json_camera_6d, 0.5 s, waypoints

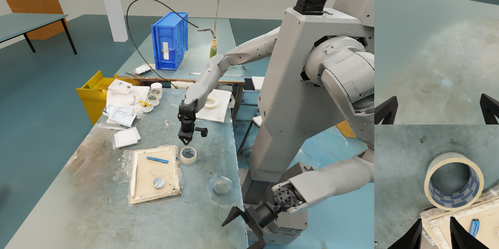R -4 88 968, -2 74 67, -24 65 -72, 31. L 150 367 593, -82 57 -7, -46 -59 66, 89. Camera 819, 0 -75 -67
{"right": {"position": [-0.004, 0.088, 0.968], "rotation": [0.971, 0.174, -0.164, -0.238, 0.651, -0.721], "gripper": 0.031}, "left": {"position": [0.150, 0.367, 0.593], "rotation": [-0.335, -0.577, -0.745, -0.461, -0.589, 0.664], "gripper": 0.089}}

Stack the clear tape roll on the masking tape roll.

{"right": {"position": [0.021, 0.093, 0.985], "rotation": [0.971, 0.174, -0.164, -0.238, 0.648, -0.723], "gripper": 0.032}, "left": {"position": [0.149, 0.366, 0.594], "rotation": [-0.332, -0.580, -0.744, -0.458, -0.591, 0.664], "gripper": 0.089}}
